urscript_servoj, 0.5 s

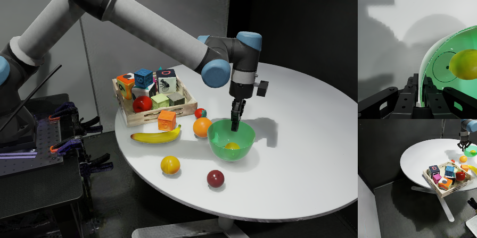R joints -204 -41 73 -118 -102 17, 710 -220 78, -14 -17 -98, -63 -75 22, 5. Camera 255 -940 699, 27 77 -58, 94 -33 0
servoj([-3.5520, -0.7198, 1.2662, -2.0543, -1.7842, 0.2931])
rq_move(241)

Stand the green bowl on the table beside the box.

servoj([-3.5547, -0.7072, 1.2745, -2.0729, -1.7869, 0.2905])
rq_move(254)
